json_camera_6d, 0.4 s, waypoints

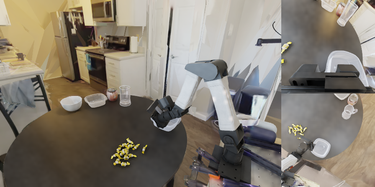R 116 199 936, -42 35 84, 57 -61 54, 14. Camera 625, 0 -91 -41
{"arm": {"position": [0.116, 0.199, 0.936], "rotation": [-0.703, -0.708, -0.059, 0.573, -0.614, 0.543], "gripper": 0.014}}

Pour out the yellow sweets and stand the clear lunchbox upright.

{"arm": {"position": [0.125, 0.217, 0.942], "rotation": [-0.732, -0.678, -0.062, 0.559, -0.651, 0.514], "gripper": 0.000}}
